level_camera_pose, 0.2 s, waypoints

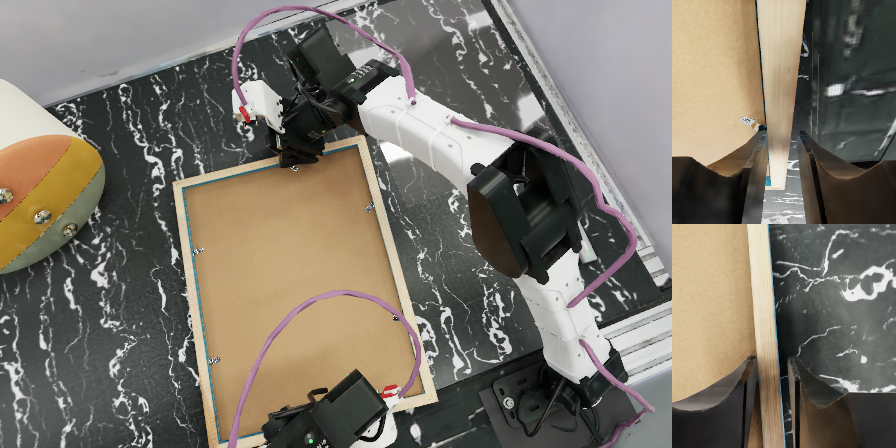R -93 716 339, -73 67 -12, -15 1 99, 23. L -67 725 -94, -1 100 -1, 26 -1 -97, 22. Camera 757, 0 96 29, 100 0 0
R477679335427567488485501599023 L483681226499600499526499403022

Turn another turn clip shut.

R476672334426566487484502599023 L484675227501600500526499403021
